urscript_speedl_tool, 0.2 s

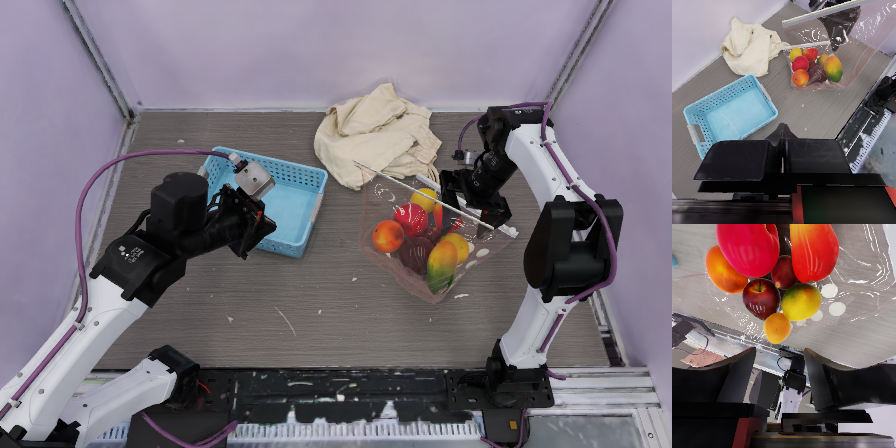R 258 796 470, -29 95 -10, 95 30 7, 78. L -110 669 403, 67 44 59, 66 0 -75, 0. Camera 943, 0 86 52, 100 0 0

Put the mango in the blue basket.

speedl(in_tool([-0.013, 0.008, 0.025, -0.03, -0.09, 0.07]), a=5) # right
rq_move(29) # right
speedl(in_tool([0.000, 0.000, 0.000, 0.00, 0.00, 0.00]), a=5) # left
rq_move(255) # left
